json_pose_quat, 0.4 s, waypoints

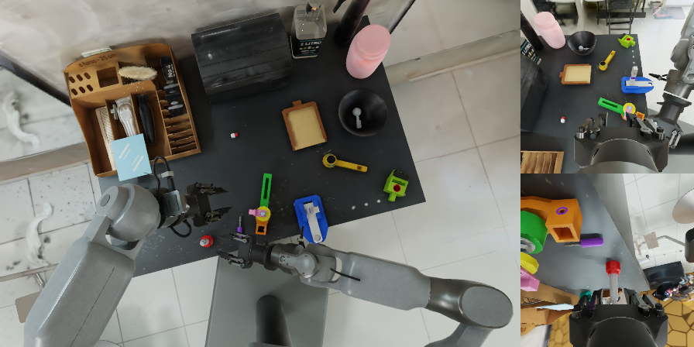R 331 213 83, 2 83 -56, -100 2 0, 42. L 452 192 275, 21 -51 -83, -92 -39 1, 37. Camera 421 114 1150, 12 1 -99, 14 -99 1
{"right": {"position": [0.331, 0.213, 0.083], "rotation": [0.335, -0.618, 0.631, 0.329], "gripper": 0.042}, "left": {"position": [0.452, 0.192, 0.275], "rotation": [0.163, 0.799, -0.527, 0.241], "gripper": 0.037}}

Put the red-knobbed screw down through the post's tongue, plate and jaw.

{"right": {"position": [0.329, 0.265, 0.049], "rotation": [0.329, -0.630, 0.616, 0.338], "gripper": 0.041}, "left": {"position": [0.452, 0.192, 0.276], "rotation": [0.163, 0.798, -0.527, 0.242]}}
